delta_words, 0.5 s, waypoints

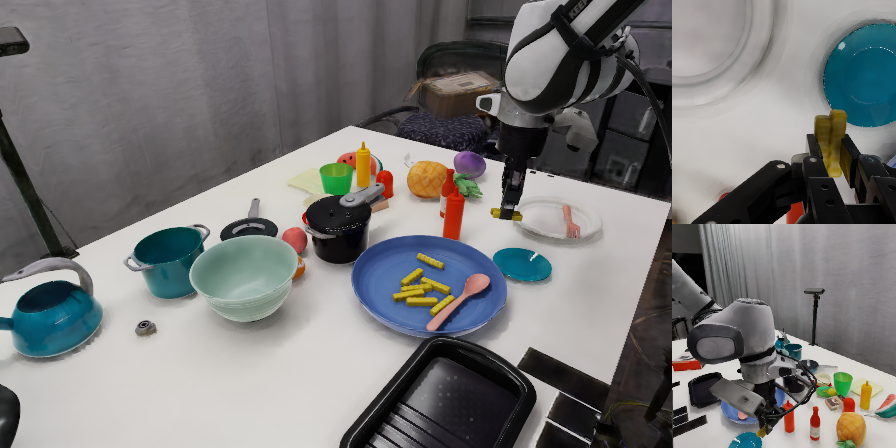R 299 408 687, -1 100 -1, -33 -2 -94, 19. Camera 492, -2 53 85, 100 4 0

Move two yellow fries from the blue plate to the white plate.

R right 92 down 1 away 53 tipaway 1 ccw 6 close 19
